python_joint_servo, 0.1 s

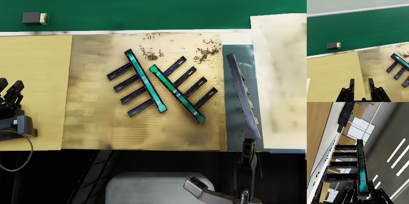R joints -10 35 -52 -86 -68 62 -32, 384 -221 92, 99 -10 11, -6 43 90, 23. L joints -47 79 76 -124 -88 9 36, 472 273 201, 81 -14 -56, -16 -99 2, 28. Camera 360 -38 612, 19 6 -98, 1 -100 -6
right.servo_j([-0.176, 0.605, -0.904, -1.509, -1.188, 1.084, -0.556])
right.gripper.move(0.023)
left.servo_j([-0.828, 1.375, 1.335, -2.163, -1.529, 0.165, 0.636])
left.gripper.move(0.028)

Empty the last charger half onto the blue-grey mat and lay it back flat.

right.servo_j([-0.205, 0.550, -0.842, -1.465, -1.346, 1.072, -0.492])
right.gripper.move(0.000)
left.gripper.move(0.029)
